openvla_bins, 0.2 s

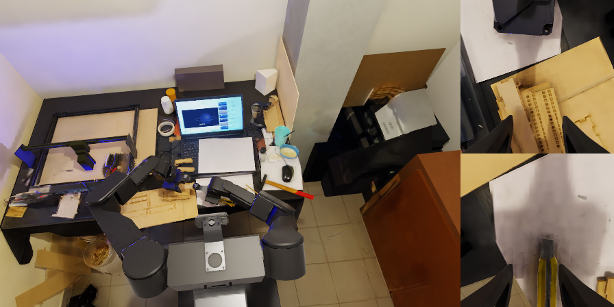R -85 227 1395, -11 49 87, 28 -82 50, 41. L -240 165 1363, 39 55 73, -24 83 -50, 45. Camera 1335, -3 -52 -85

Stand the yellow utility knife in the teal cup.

128 127 128 128 128 128 106 128 128 128 128 128 128 118
